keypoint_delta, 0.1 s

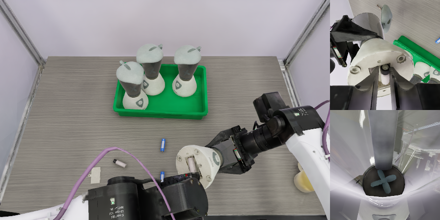R 131 603 201, -70 71 -8, 38 27 -89, 61. L 68 556 133, 55 78 28, -81 59 -4, 14. Camera 850, 0 86 50, 100 -1 0

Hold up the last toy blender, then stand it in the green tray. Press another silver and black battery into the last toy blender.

R499499498516511459486488531 L503501509506486525483501525
